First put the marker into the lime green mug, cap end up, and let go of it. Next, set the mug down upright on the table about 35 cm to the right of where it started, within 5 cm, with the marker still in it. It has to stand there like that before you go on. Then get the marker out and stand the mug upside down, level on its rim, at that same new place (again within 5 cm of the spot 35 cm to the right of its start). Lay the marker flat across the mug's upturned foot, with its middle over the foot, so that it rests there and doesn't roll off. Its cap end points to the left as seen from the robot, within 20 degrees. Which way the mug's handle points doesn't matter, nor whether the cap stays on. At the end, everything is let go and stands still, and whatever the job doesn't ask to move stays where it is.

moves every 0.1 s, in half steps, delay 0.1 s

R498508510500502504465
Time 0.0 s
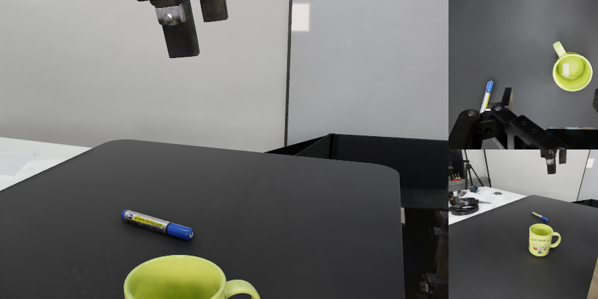C517 R495505347517596520478524405088e590392304

R495518520498504506465
R490536544498508512468
R487554564495510518479
R489556566495510518488
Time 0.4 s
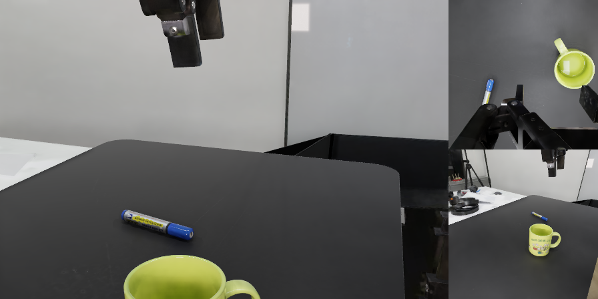C517 R494508350513597519474522406055e589392306

R489560572495508518500
R487560574497508518500
R485560577497506518500
R485562581497506518500
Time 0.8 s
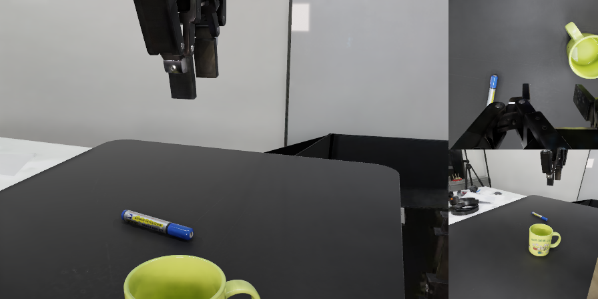C517 R492517360506599516467517407053e583393310

R485564583497506518500
R485564581497506518500
R483566579497506516500
R483568577497506516500
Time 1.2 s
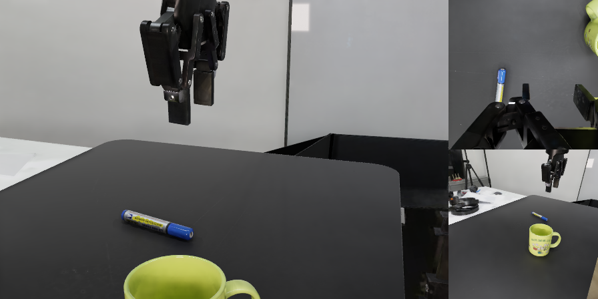C517 R490526372498599515462514408053e576394316

R479566577497506516500
R477566581497506518500
R475568583499508518500
R475568585499508518500
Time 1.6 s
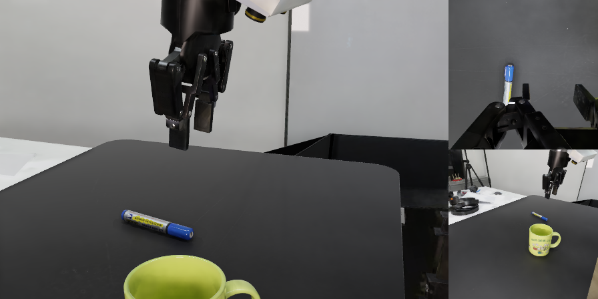C517 R489535382491599514457509410053e567397323

R475572583499508516500
R475574581499506516500
R473574577501506516500
R476554557502504512500
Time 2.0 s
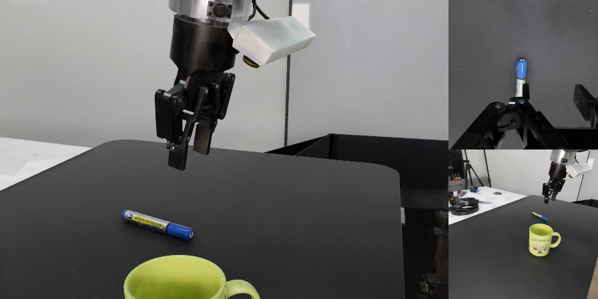C517 R487545392484598514453505412053e559402331

R478550549502504512500
R478544541502504512500
R478538539501502514500
R482536537502502512500
